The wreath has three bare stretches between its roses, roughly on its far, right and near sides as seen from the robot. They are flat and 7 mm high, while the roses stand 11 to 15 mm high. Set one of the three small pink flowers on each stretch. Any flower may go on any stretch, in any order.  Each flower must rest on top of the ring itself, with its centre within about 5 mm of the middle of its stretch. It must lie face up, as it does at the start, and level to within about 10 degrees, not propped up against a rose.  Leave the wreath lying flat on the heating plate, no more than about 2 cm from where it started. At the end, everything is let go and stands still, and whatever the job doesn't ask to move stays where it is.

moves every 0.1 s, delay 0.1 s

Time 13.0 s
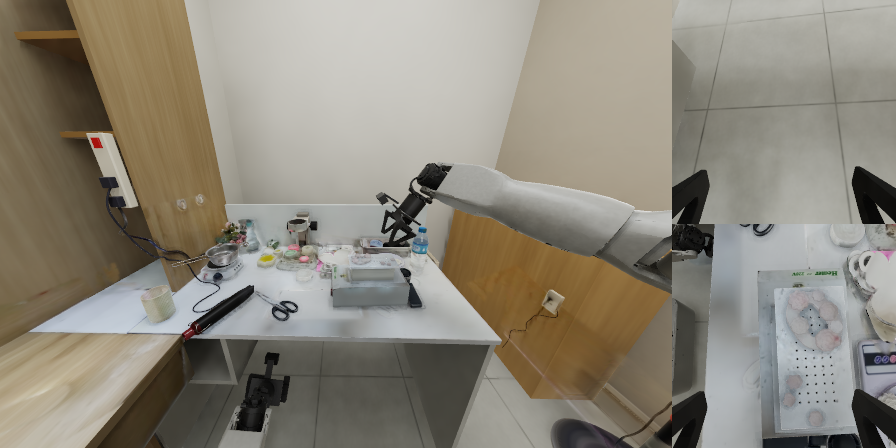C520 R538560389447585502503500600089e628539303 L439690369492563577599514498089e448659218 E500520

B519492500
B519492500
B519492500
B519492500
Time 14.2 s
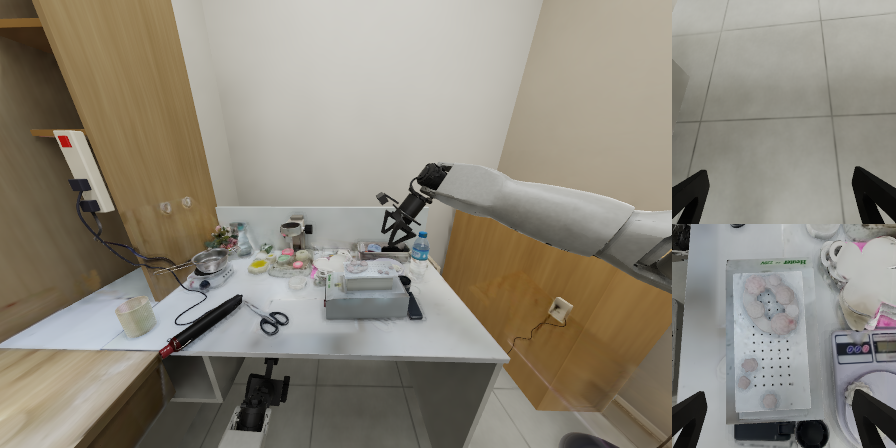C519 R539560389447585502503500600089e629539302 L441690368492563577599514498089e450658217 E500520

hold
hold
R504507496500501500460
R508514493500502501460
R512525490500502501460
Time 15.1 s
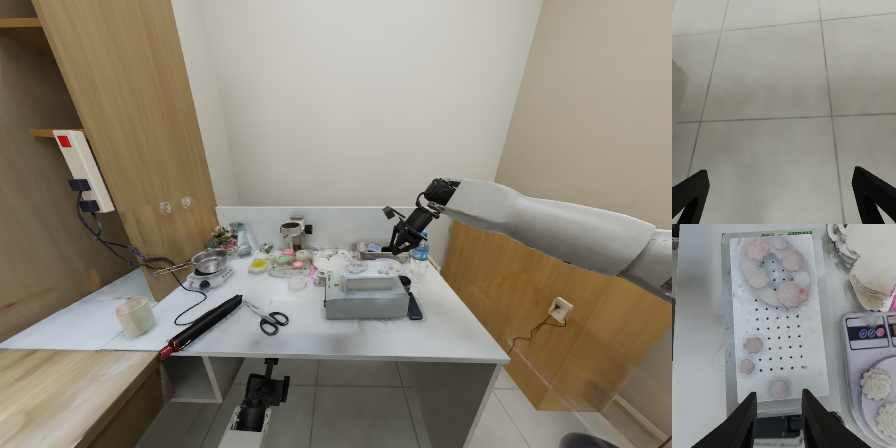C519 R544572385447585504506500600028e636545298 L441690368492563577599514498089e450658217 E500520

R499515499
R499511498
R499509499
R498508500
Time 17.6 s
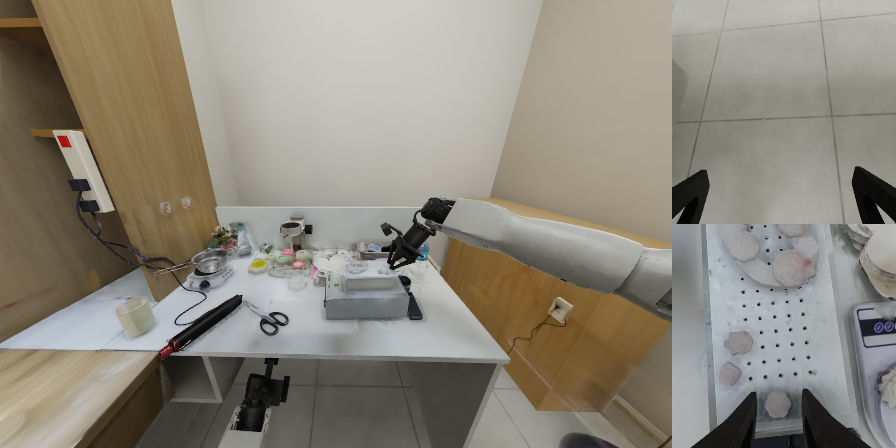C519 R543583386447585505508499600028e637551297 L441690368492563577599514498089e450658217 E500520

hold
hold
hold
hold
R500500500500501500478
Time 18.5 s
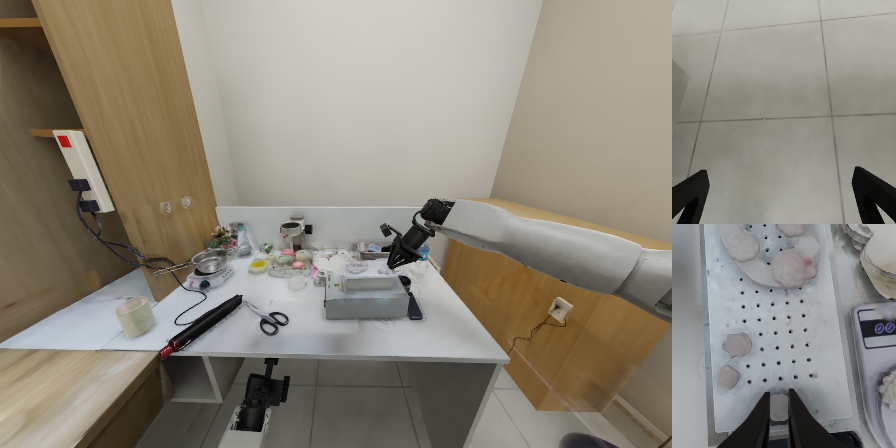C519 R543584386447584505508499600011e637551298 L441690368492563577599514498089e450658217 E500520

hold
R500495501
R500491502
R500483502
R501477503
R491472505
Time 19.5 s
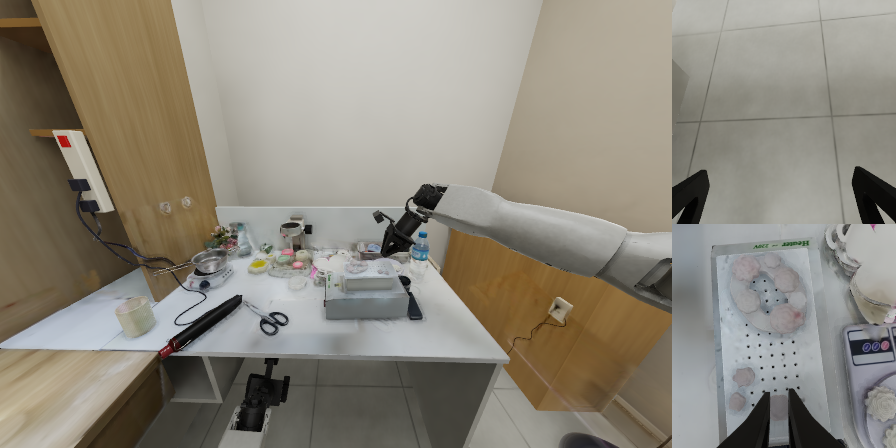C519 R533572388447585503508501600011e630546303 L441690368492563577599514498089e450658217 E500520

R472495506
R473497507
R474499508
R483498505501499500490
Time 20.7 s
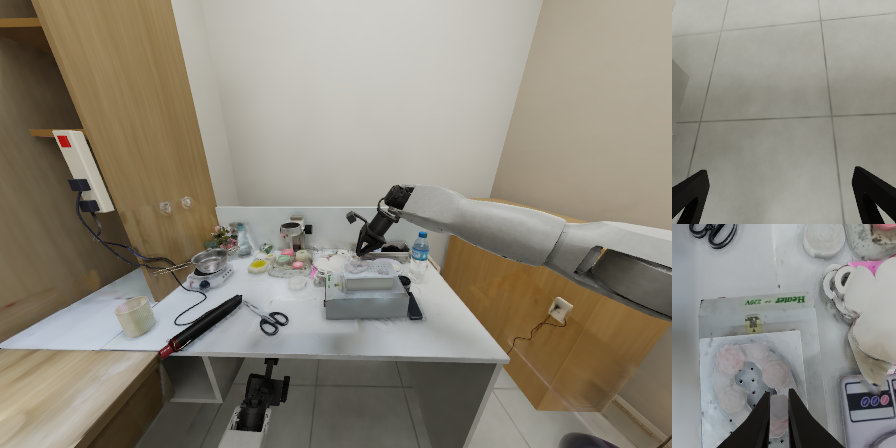C519 R517575391447585503507500600011e618545310 L441690368492563577599514498089e450658217 E500520

R499505502
R499506502
R499504502
R500502502
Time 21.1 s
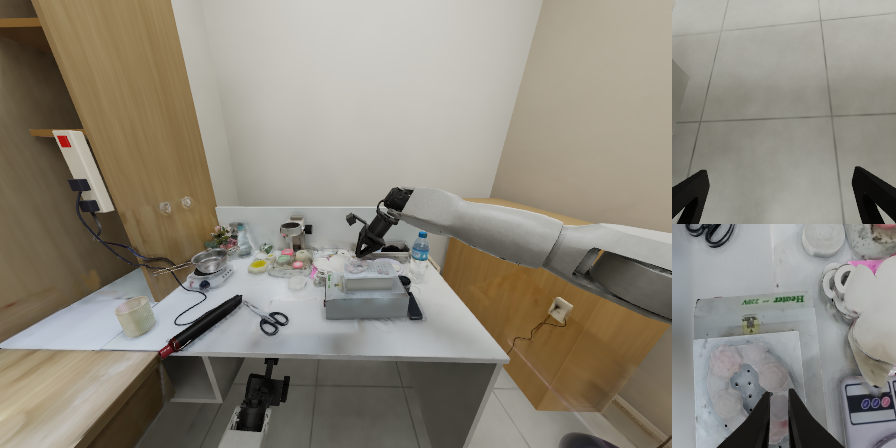C519 R517577392447585503507501600011e617545310 L441690368492563577599514498089e450658217 E500520

hold
R501499502
R501499502
R500499502
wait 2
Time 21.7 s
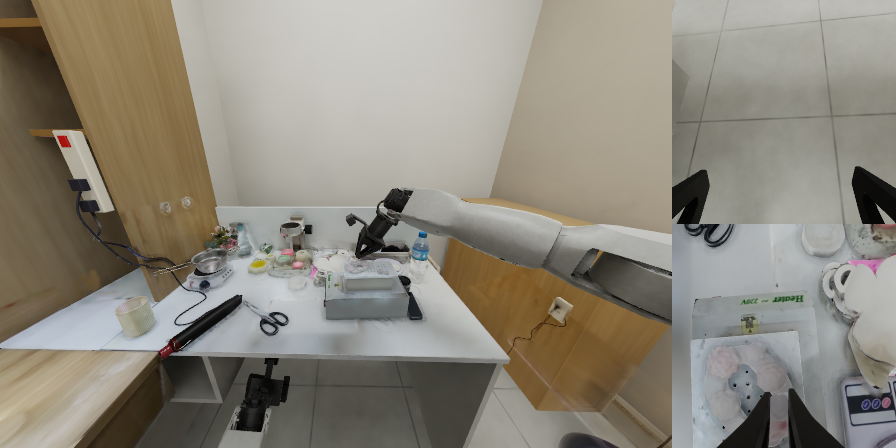C519 R517577392447585503507500600011e617546310 L441690368492563577599514498089e450658217 E500520

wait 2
R500502501
R501505501
R501507501
R501507501
R501506501
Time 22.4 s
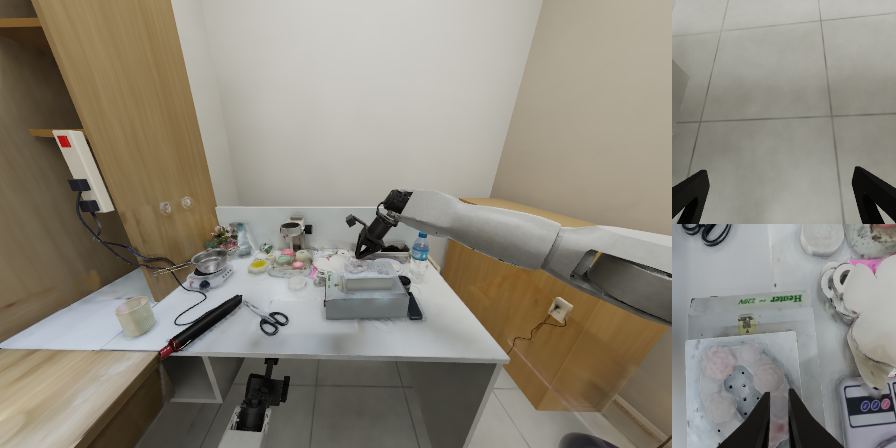C519 R517579392447585504507500600011e617546310 L441690368492563577599514498089e450658217 E500520

R500506501
R500506500
R500505500
R500503500
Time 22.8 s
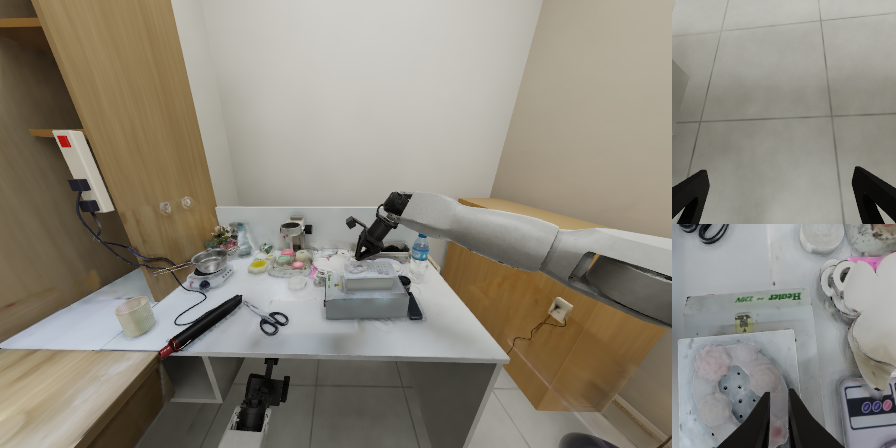C519 R517580393447584504507500600011e617547310 L441690368492563577599514498089e450658217 E500520

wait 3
R500503500
R500504500
R500503500500501500514
R500502499500501501510
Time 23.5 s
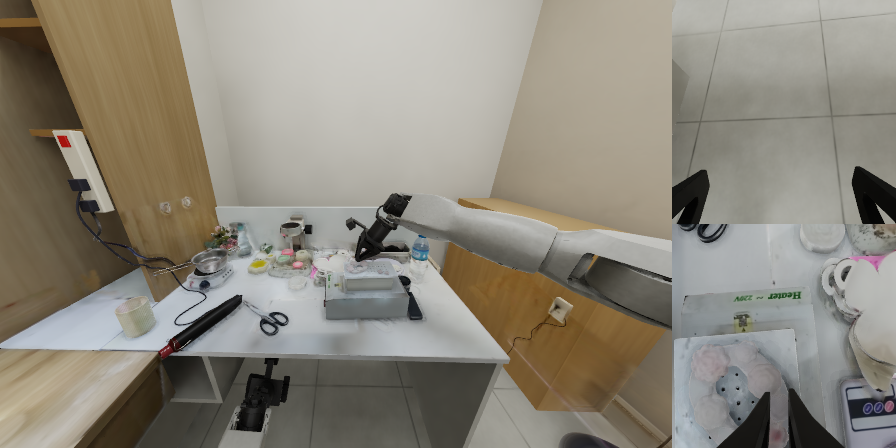C519 R517581393447584504507500600012e617548310 L441690368492563577599514498089e450658217 E500520

R501500499500500500507
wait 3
R500495500
R500490502
R500483501
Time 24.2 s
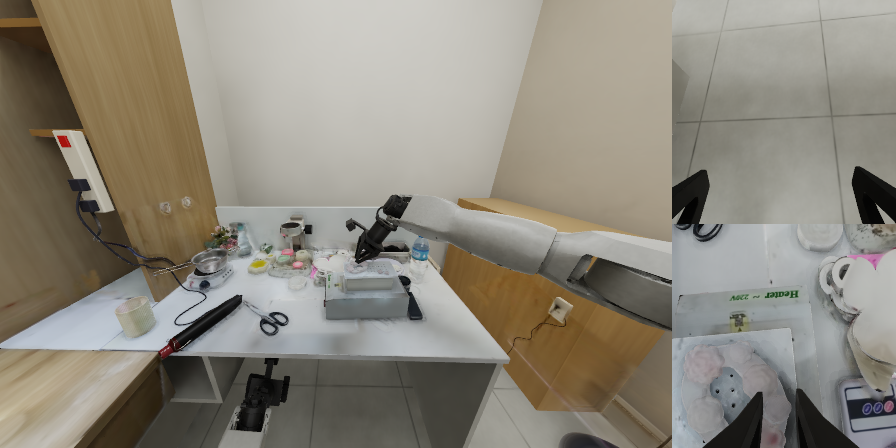C519 R517582393446584504507500600020e617548310 L441690368492563577599514498089e450658217 E500520

R500476502
R510477494500499500508
R519480486501498501508
R528488480501498500505
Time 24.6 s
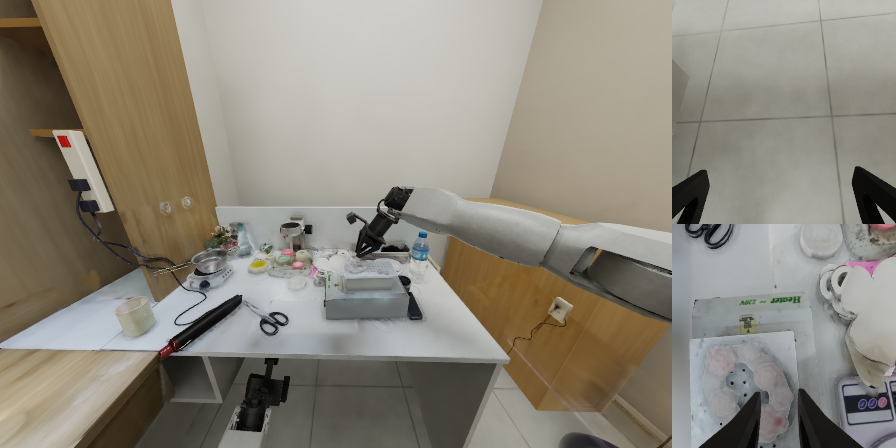C519 R518574390446584502505500600027e620545309 L441690368492563577599514499089e450658217 E500520

R537493480
R529495485
R526499485500499500500
R525501484
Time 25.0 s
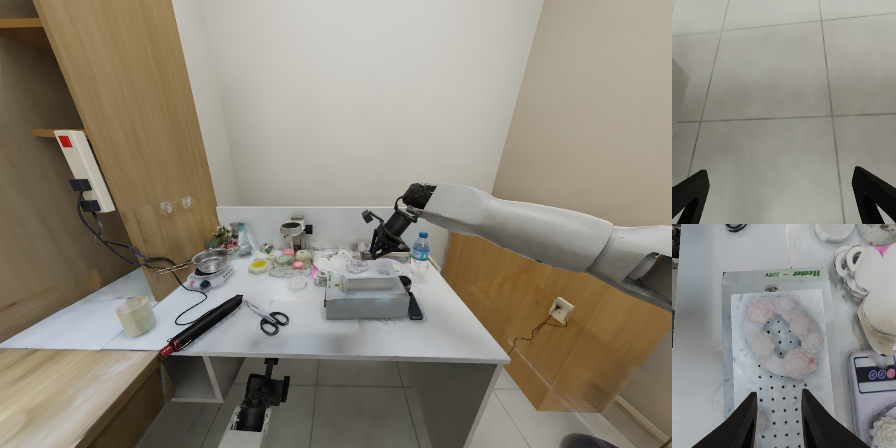C519 R531572384446584503506500600027e630544302 L441690368492563577599514498089e450658217 E500520

R522502483
R515500489
R513503493500499500500
R510507494
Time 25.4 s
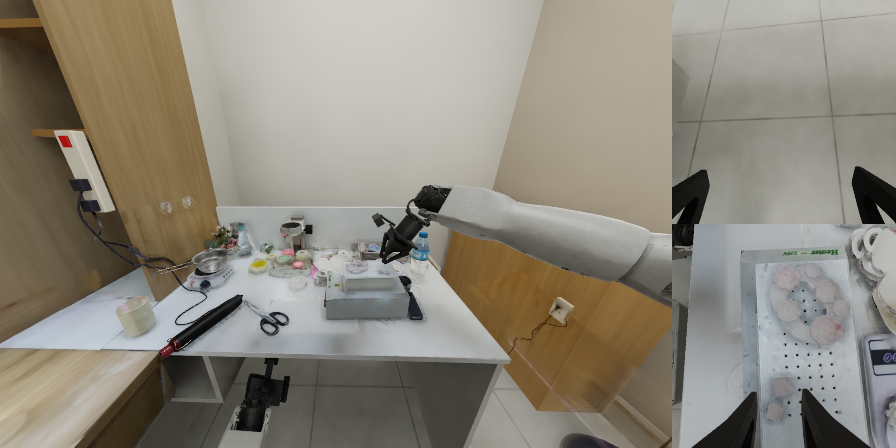C519 R536573379446584502504500600027e636545298 L441690368492563577599514498089e450658217 E500520

R508509493
R506506496500499500500
R504506499
R501509500
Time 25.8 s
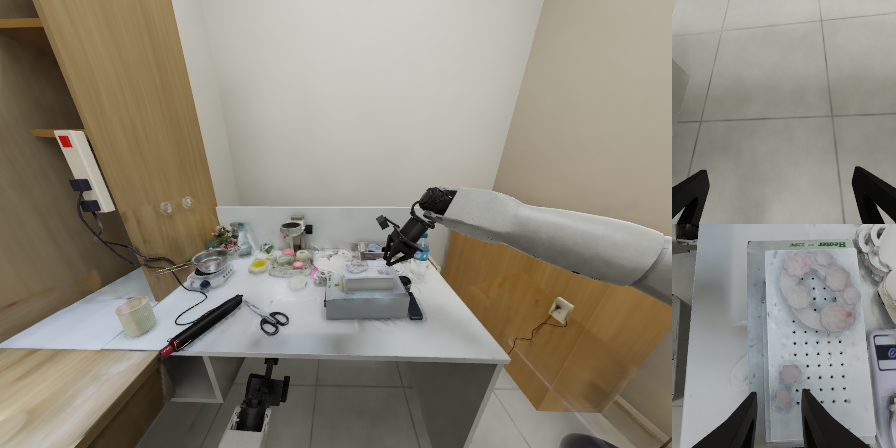C519 R538575378446584501502500600027e638545296 L441690368492563577599514498089e450658217 E500520

R500510500
R500508500
R499507500
R499507500
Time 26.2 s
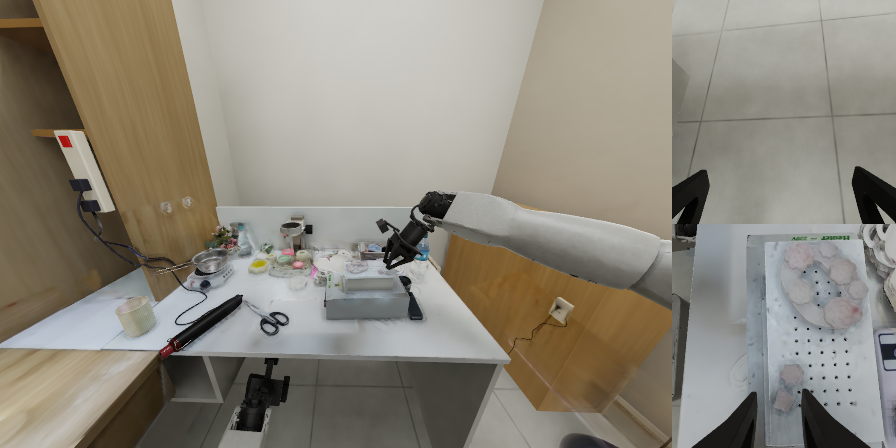C519 R538577378446584501502500600027e638547296 L441690368492563577599514498089e450658217 E500520

R499506500
R499504500
hold
hold
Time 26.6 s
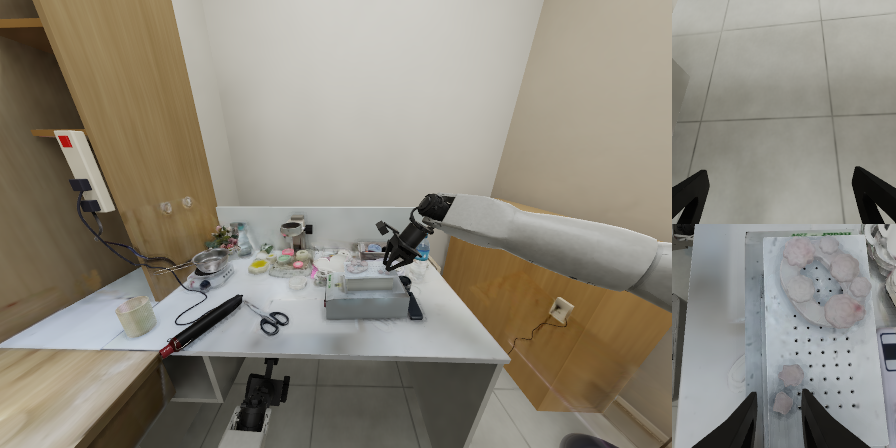C519 R538579378446584501502500600027e638547296 L441690368492563577599514498089e450658217 E500520

hold
R500504500
R500506501
R500508500
R500508500
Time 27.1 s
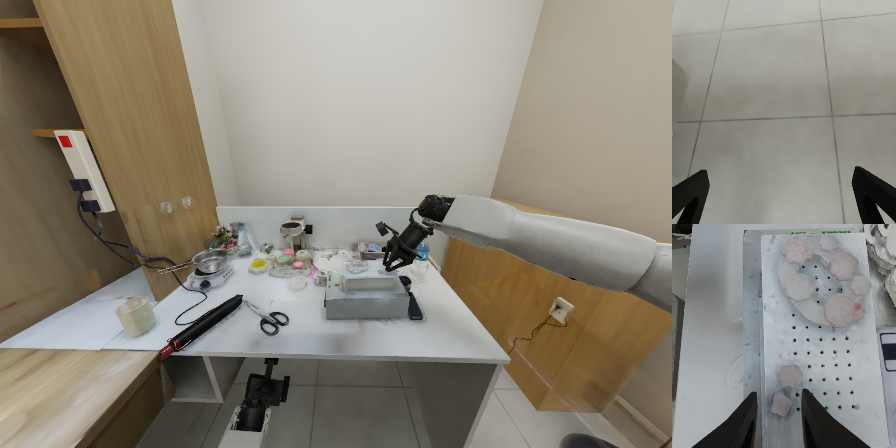C519 R538580378446584501502500600027e638548296 L441690368492563577599514498089e450658217 E500520

R500507500
R500506500
R499505500
R500505500
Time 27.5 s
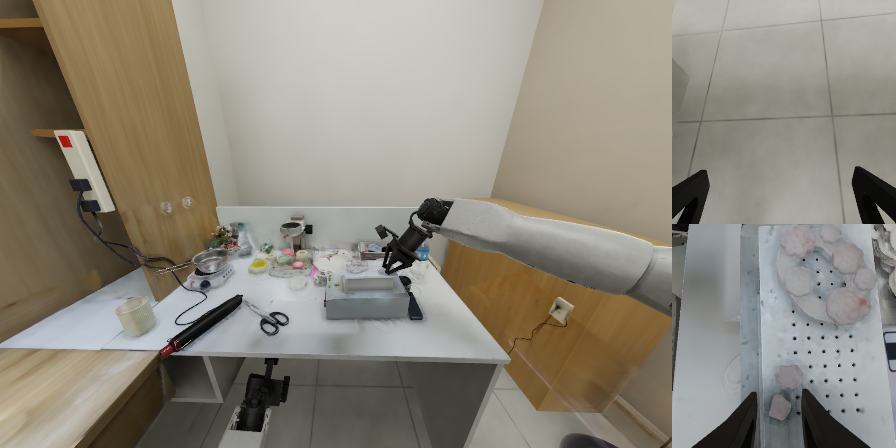C519 R538582378446584501502500600027e638549296 L441690368492563577599514498089e450658217 E500520

R500503500
R500502499
hold
hold
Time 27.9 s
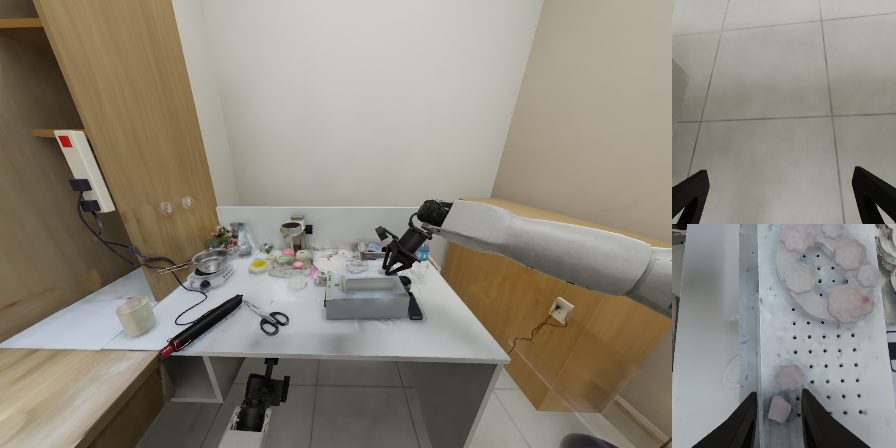C519 R538583378446584501502500600027e638549296 L441690368492563577599514498089e450658217 E500520

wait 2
R500500500500500500479
R500500500500500500479
R500500500500500500490
R500502500
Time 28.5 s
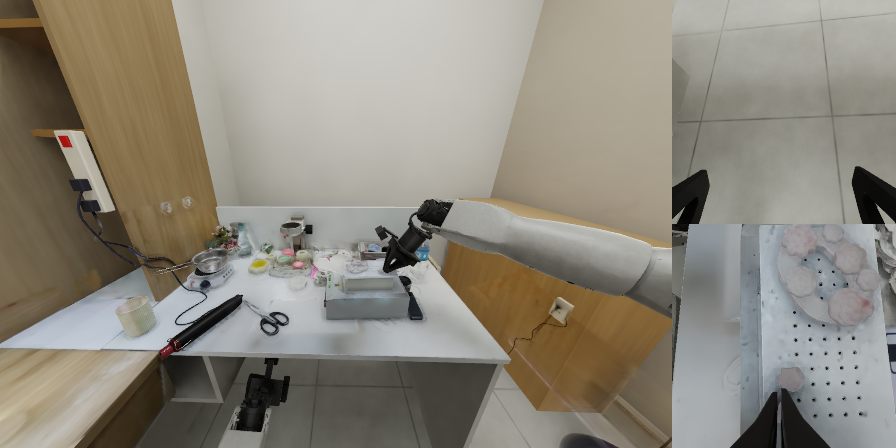C519 R538583378446584501502500600002e638549296 L441690368492563577599514498089e450658217 E500520

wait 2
R500495501
R500491502
R500483503
R500477501
R490471502
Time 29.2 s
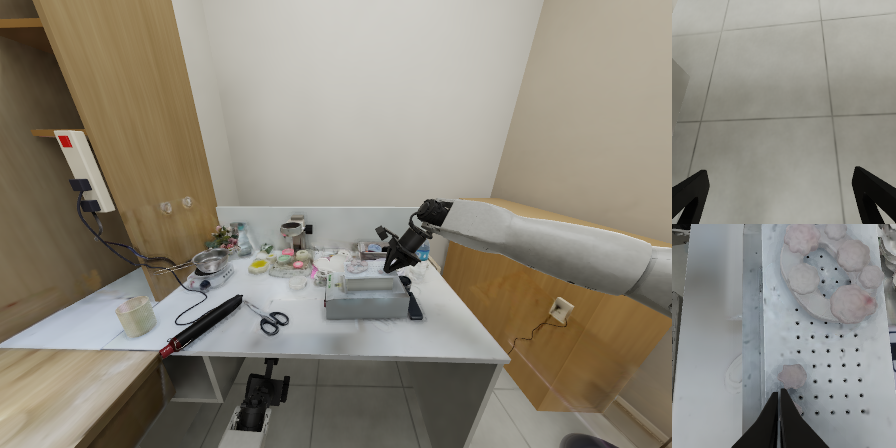C519 R538581378446584500502501600002e637548297 L441690368492563577599514498089e450658217 E500520

R479469502
R467476500
R461484498
R474492499
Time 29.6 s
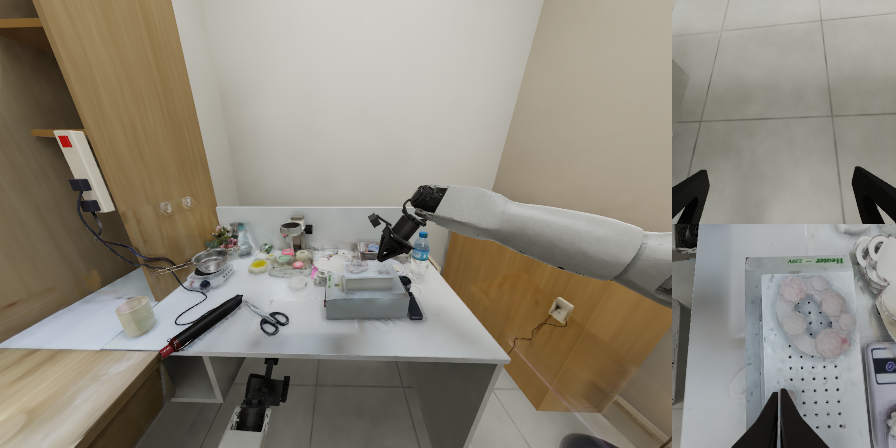C519 R528572378446584501502500600002e632544300 L441690368492563577599514498089e450658217 E500520

R476497501
R475498501
R476498502
R479501500
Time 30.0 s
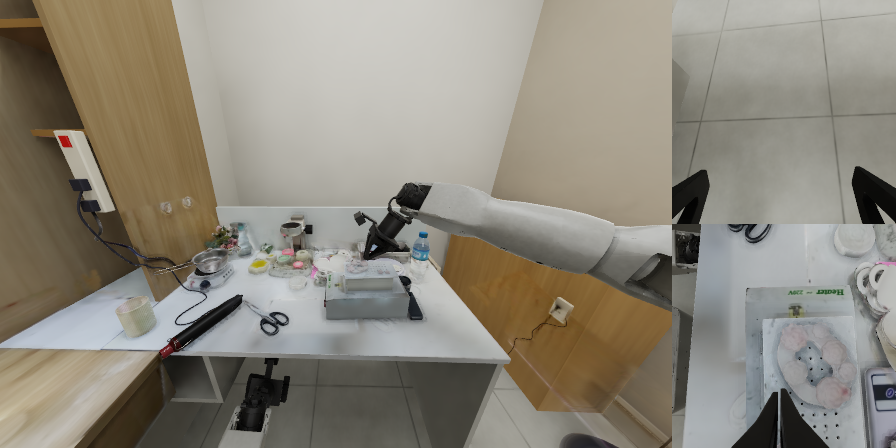C519 R520571379446584501502500600002e627544304 L441690368492563577599514498089e450658217 E500520

R483506500
R488508501
R493506501e496495502
R496505501e498494501
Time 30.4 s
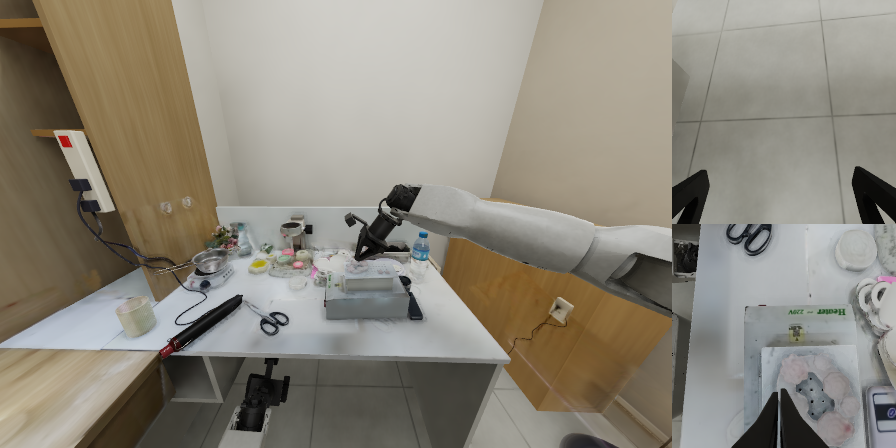C519 R514574379446584500502501600002e624544306 L441690368492563577599514498089e450658217 E500520

R498505502
R497498503
R497500501
R498503501
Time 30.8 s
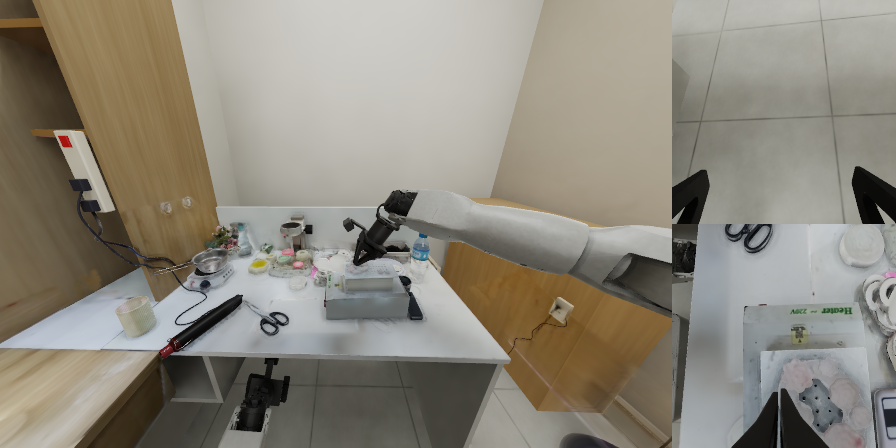C519 R514576379446584500502501600002e623544307 L441690368492563577599514498089e450658217 E500520

R498504502
R498503501
hold
hold
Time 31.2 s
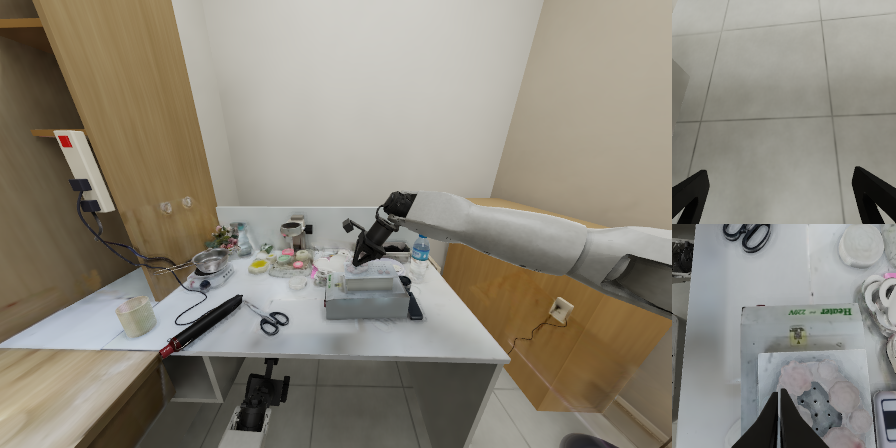C519 R514577379446584501502501600002e623544307 L441690368492563577599514498089e450658217 E500520

hold
R499498501
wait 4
R500494501500500500540
R500490502500500500540
R504479503500500500540
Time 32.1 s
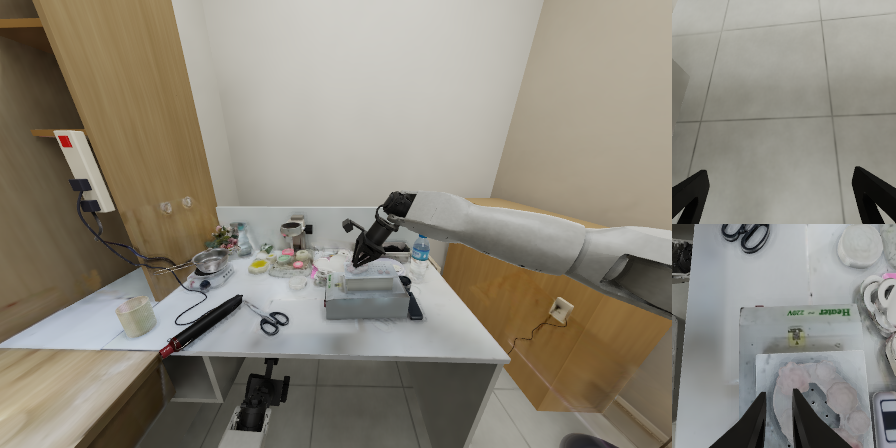C519 R513577380446584501502501600036e623543307 L441690368492563577599514498089e450658217 E500520

R508468502500500500524
R517463505501500500512
R524465507
R531476509
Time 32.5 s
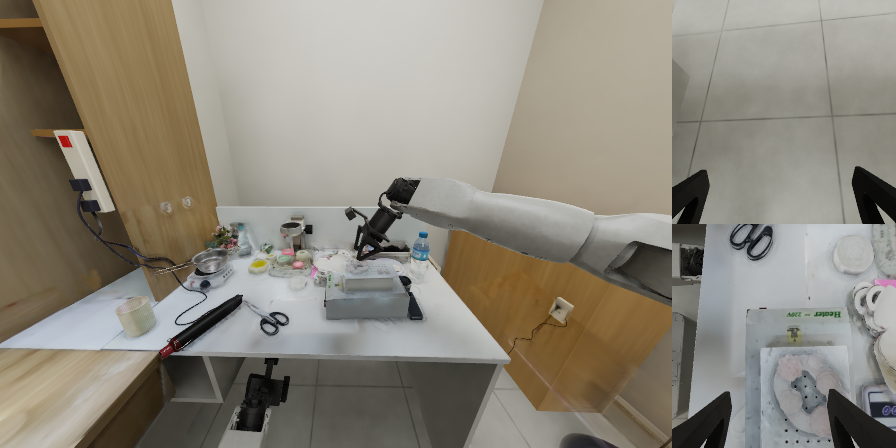C519 R517565380446584499500501600059e623539306 L441690368492563577599514498089e450658217 E500520

R535487510
R529495508
R523499506
R519502504
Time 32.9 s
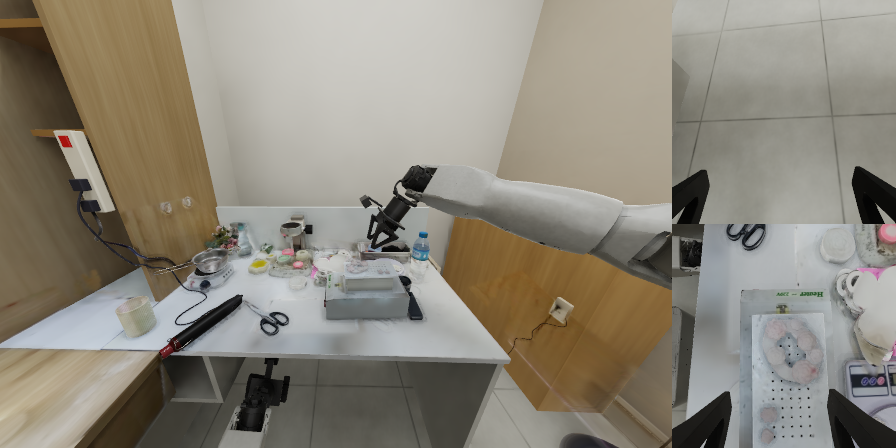C519 R528561383446584501501500600059e627536303 L441690368492563577599514498089e450658217 E500520

R517502503
R515502502e506508497
R514502503e506509498
R511503503
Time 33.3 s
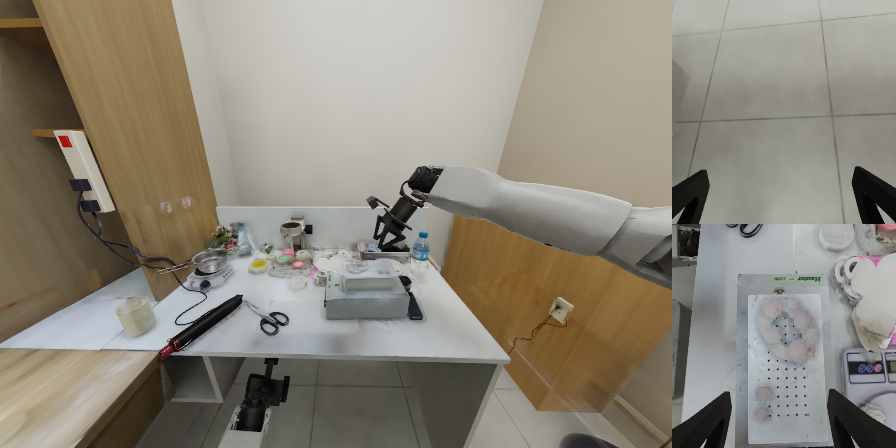C519 R532560385446584502501499600059e629537302 L441690368492563577599514498089e450658217 E500520

R510507501
R509506501
R510504501
R509503501
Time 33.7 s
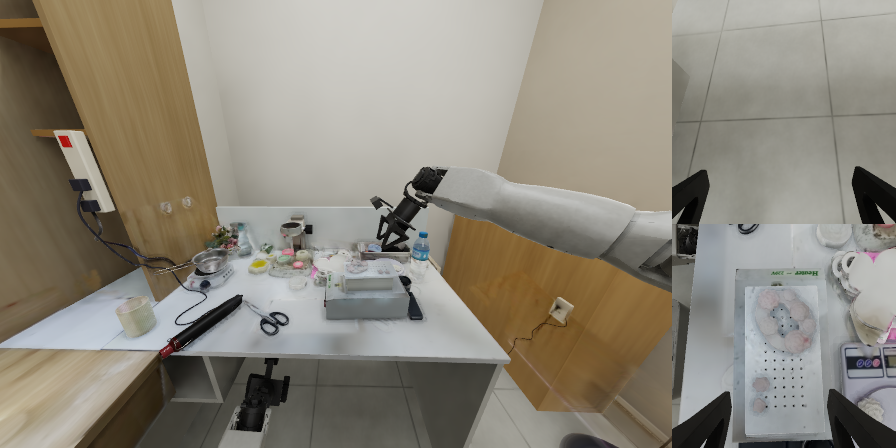C519 R535562385446584501501499600059e630538302 L441690368492563577599514498089e450658217 E500520

R507503501
R505502500
R503502500
R503502500
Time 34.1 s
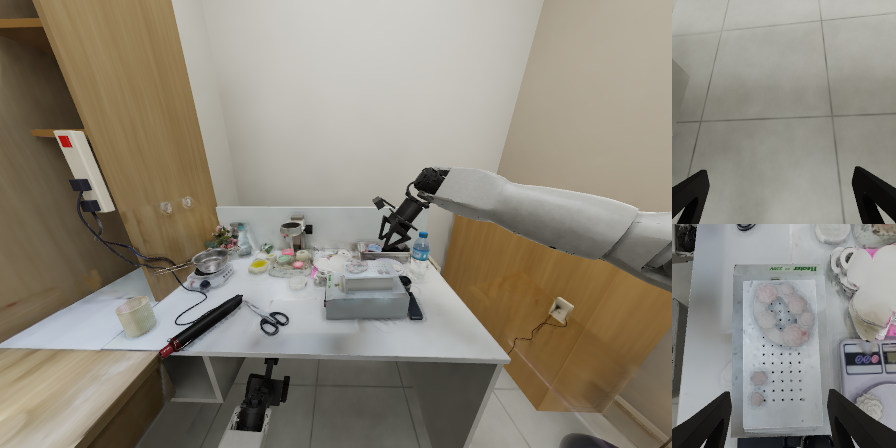C519 R536562386446584501501499600059e630538301 L441690368492563577599514498089e450658217 E500520

R503502499
R502502499
R502502499
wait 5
R502505494500498500466
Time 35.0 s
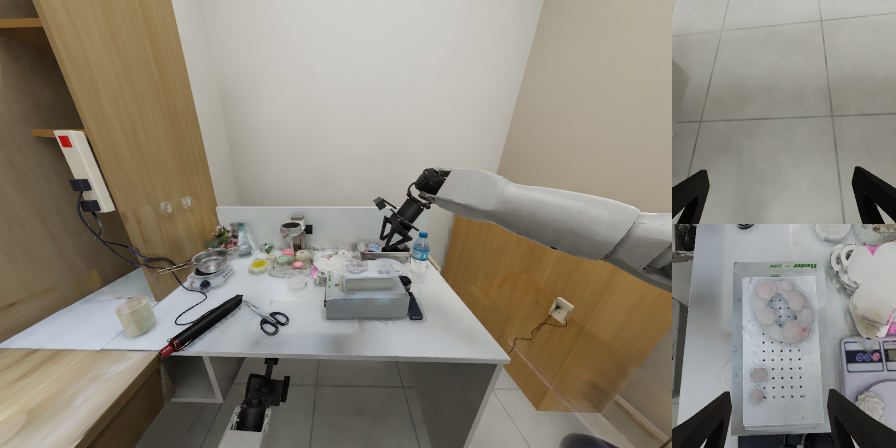C519 R537563386446584501501500600059e631539301 L441690368492563577599514498089e450658217 E500520

R505511487500496500466
R507520483500496500479
R508523484500496500500
R506519489
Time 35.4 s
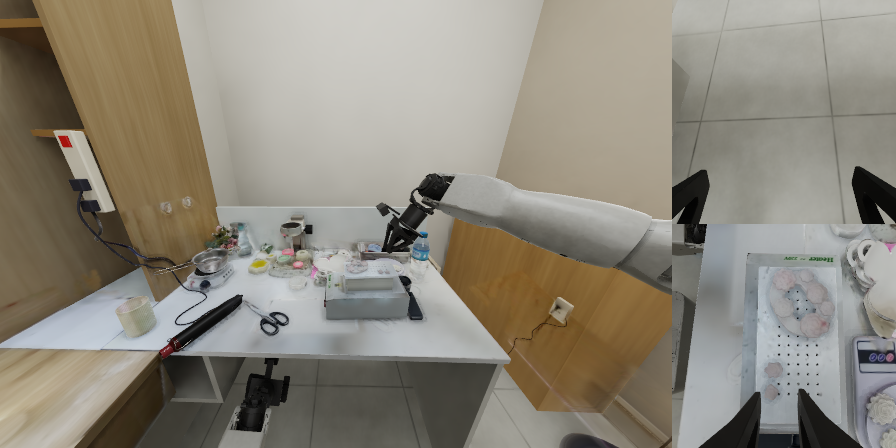C519 R539569380446584498496500600024e634541299 L441690368492563577599514498089e450658217 E500520

R502516495500498500500e504514498
R499514498501497500500e500514501
R497515498500497500500
R498513497
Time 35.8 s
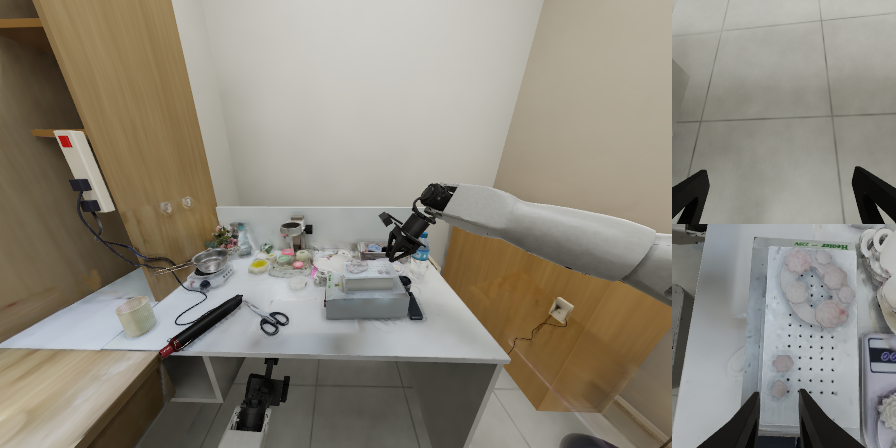C519 R540574379446584497493499600024e636546298 L441690368492563577599514498089e450658217 E500520

R498509498
R497506500
R497506500
R497505501
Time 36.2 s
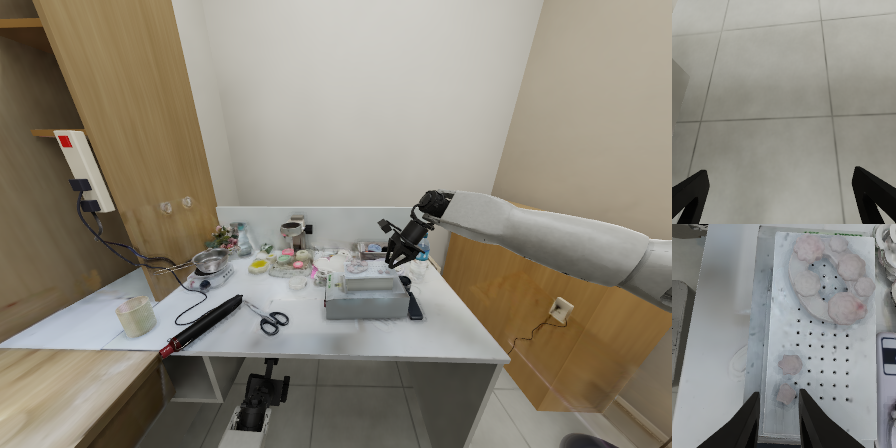C519 R540578379447585496493501600024e636547298 L441690368492563577599514498089e450658217 E500520

R497505501
R497506501
R497504501
R498502500
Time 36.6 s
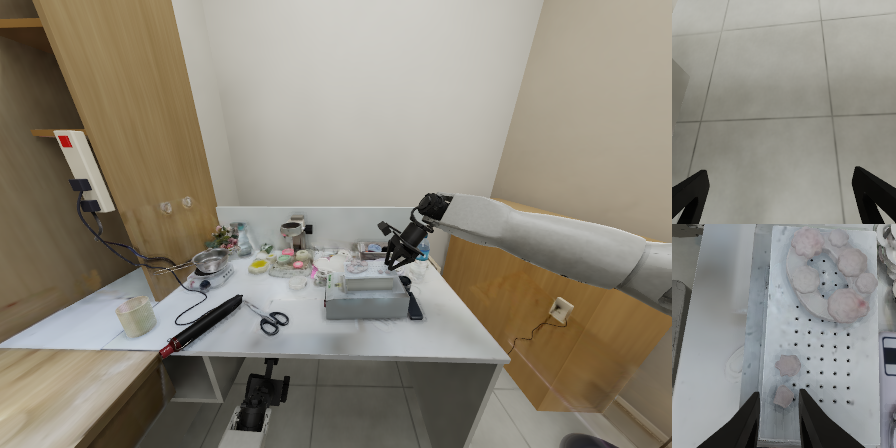C519 R540580379447584496493501600024e636548298 L441690368492563577599514498089e450658217 E500520

R498499500
R498499501
R497499500e498505501
R498499500
hold
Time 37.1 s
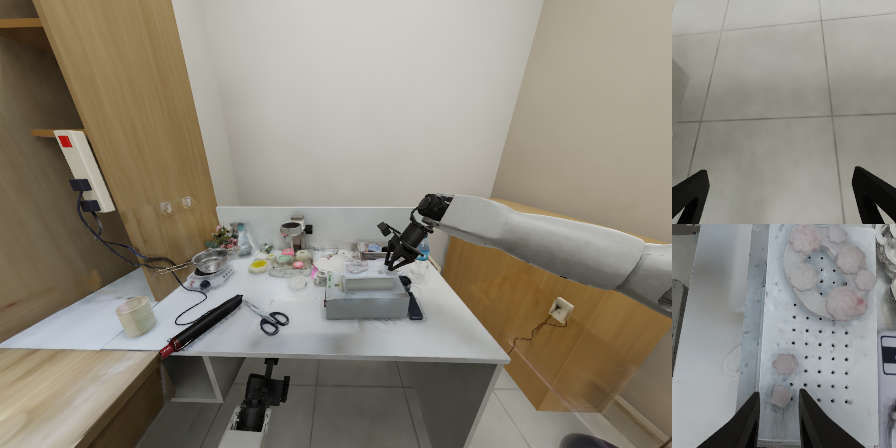C519 R540579380447584497493499600024e636549298 L441690368492563577599514498089e450658217 E500520

hold
hold
R499498500
hold
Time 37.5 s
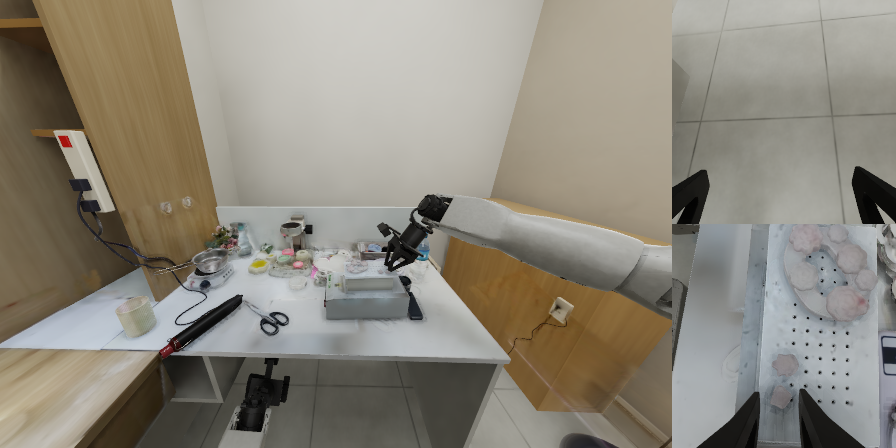C519 R540580379447585497493499600024e636549298 L441690368492563577599514498089e450658217 E500520

hold
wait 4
R500503500
R499505501
R499507501
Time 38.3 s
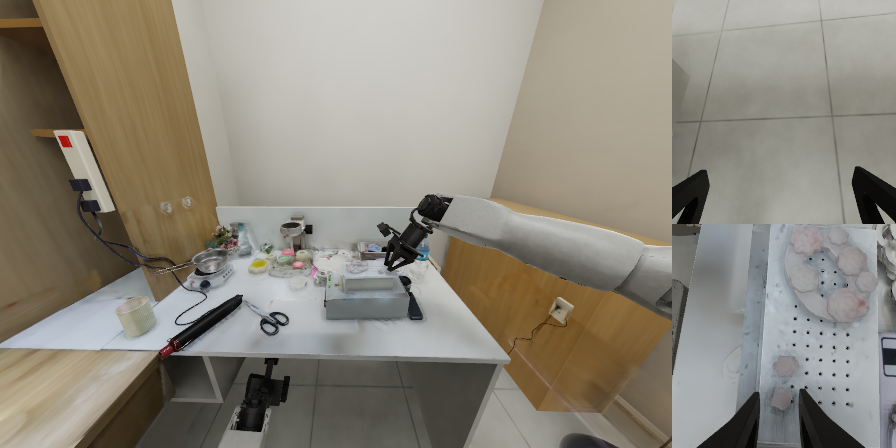C519 R539581379447584496493500600024e636550298 L441690368492563577599514498089e450658217 E500520

R499507501
R500506501
R500505501
R500505501
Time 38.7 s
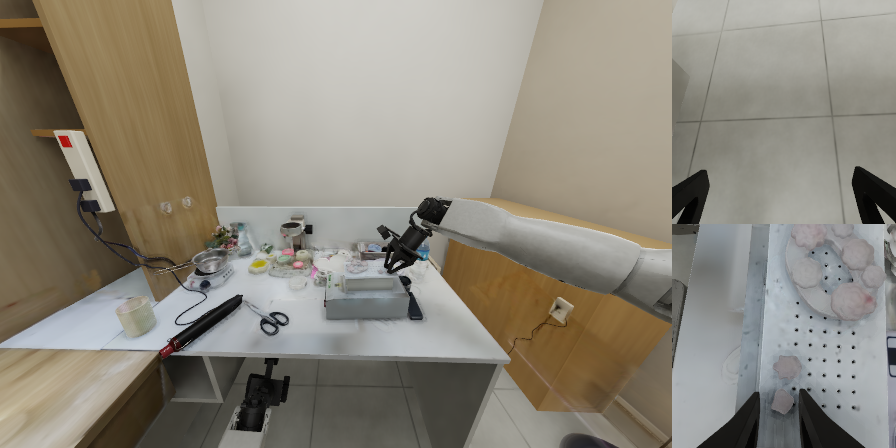C519 R539583379447584496493500600024e636551298 L441690368492563577599514498089e450658217 E500520

R500505501
R500503501
R500502501
hold
